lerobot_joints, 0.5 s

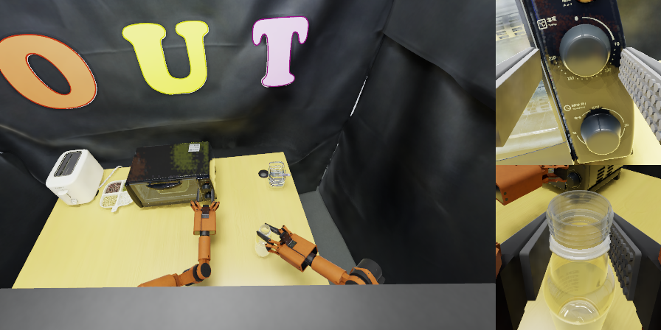R joints 100 -66 -129 -96 41 24 -17, 385 -63 187, 65 64 -42, 70 -71 0, 33. L joints -94 -101 134 -35 122 67 -128, 590 180 136, 99 11 0, 10 -97 -21, 52. Torso joints 42. Base. Camera 56 0 919, 66 -1 -75, -1 -100 0
{"right_j1.pos": 99.9, "right_j2.pos": -65.8, "right_j3.pos": -129.0, "right_j4.pos": -95.6, "right_j5.pos": 40.6, "right_j6.pos": 23.9, "right_j7.pos": -17.1, "right_grip.pos": 45, "left_j1.pos": -93.7, "left_j2.pos": -101.0, "left_j3.pos": 134.4, "left_j4.pos": -34.5, "left_j5.pos": 122.1, "left_j6.pos": 66.9, "left_j7.pos": -127.6, "left_grip.pos": 72, "t1.pos": 42.1, "forward.pos": 0.0, "left.pos": 0.0, "turn_left.pos": 0.0}

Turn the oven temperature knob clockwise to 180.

{"right_j1.pos": 99.9, "right_j2.pos": -65.8, "right_j3.pos": -129.0, "right_j4.pos": -95.6, "right_j5.pos": 40.6, "right_j6.pos": 23.9, "right_j7.pos": -17.1, "right_grip.pos": 41, "left_j1.pos": -93.7, "left_j2.pos": -101.5, "left_j3.pos": 134.4, "left_j4.pos": -34.5, "left_j5.pos": 122.1, "left_j6.pos": 67.0, "left_j7.pos": -127.3, "left_grip.pos": 35, "t1.pos": 42.1, "forward.pos": 0.0, "left.pos": 0.0, "turn_left.pos": 0.0}
